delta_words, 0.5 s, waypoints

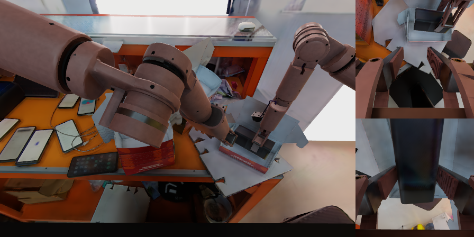R 279 483 347, 0 100 0, 66 0 75, 56. L 115 380 291, 39 86 34, 79 -12 -61, 41. Base. Head 0 46. Camera 576, 0 72 69, 100 0 0

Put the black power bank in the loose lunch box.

R down 9 away 1 tipaway 0 close 40 L right 0 close 1 B500500500 E500499
